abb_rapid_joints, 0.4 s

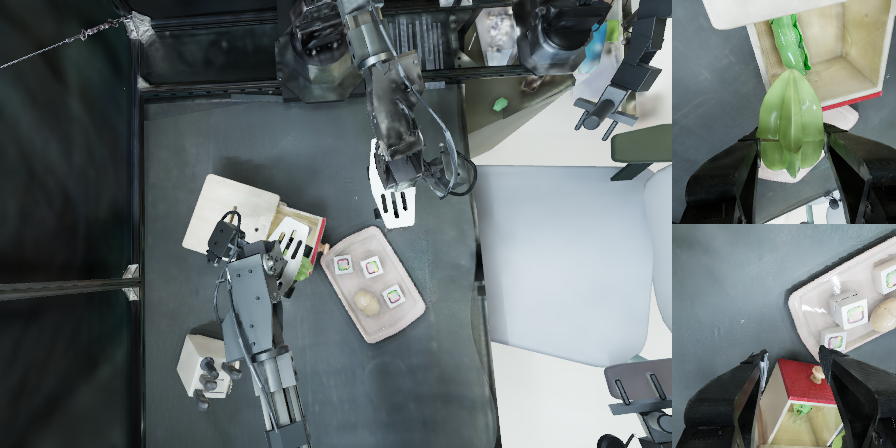R joints 15 -2 20 -1 63 -76, -92 -114 153, -3 15 -99, -4 99 16, 37. L joints 13 28 -21 -9 82 -48, 68 -12 143, -14 -3 -99, -48 -87 10, 43. Camera -1 -1 810, -1 -12 -99, -100 7 0
T_ROB_R: MoveAbsJ [15.0,-2.4,19.9,-0.9,62.6,-75.9], vmax, fine, tool0;
T_ROB_R: g_MoveTo 37.3;
T_ROB_L: MoveAbsJ [12.9,28.1,-20.8,-8.7,82.2,-48.0], vmax, fine, tool0;
T_ROB_L: g_MoveTo 42.5;

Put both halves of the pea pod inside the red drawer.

T_ROB_R: MoveAbsJ [15.1,-2.8,18.7,-1.0,62.6,-75.0], vmax, fine, tool0;
T_ROB_R: g_MoveTo 36.8;
T_ROB_L: MoveAbsJ [14.6,44.6,-49.1,-14.1,98.6,-58.0], vmax, fine, tool0;
T_ROB_L: g_MoveTo 31.2;
